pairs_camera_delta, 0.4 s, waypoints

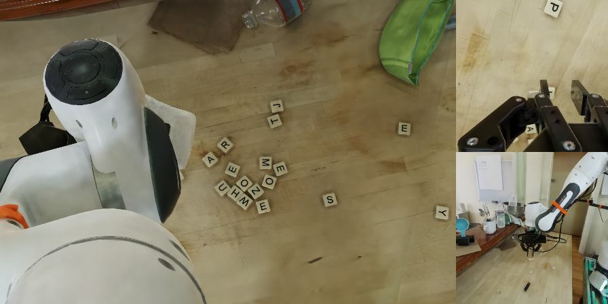R -127 21 849, 0 27 96, -55 -81 22, 31. Camera 893, 0 -28 -96

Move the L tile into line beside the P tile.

position x=+31 y=-12 z=+31 rotation rx=-1.3 ry=-4.8 rz=-17.9 grip=+1
